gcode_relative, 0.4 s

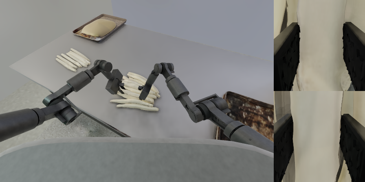R 571 -22 40, 3 27 -96, 94 -34 -7, 32. L 627 127 39, 6 -36 -93, -96 22 -15, 28. Base. Camera 63 -2 808, 59 2 -81, 1 -100 -1

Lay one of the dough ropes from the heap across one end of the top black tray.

T1 G91 G1 X-1.4 Y-1.6 Z11.0 A-0.4 B0.3 C0.0 S29.1
T2 G91 G1 X1.2 Y-2.7 Z14.8 A0.0 B-0.2 C0.0 S25.2
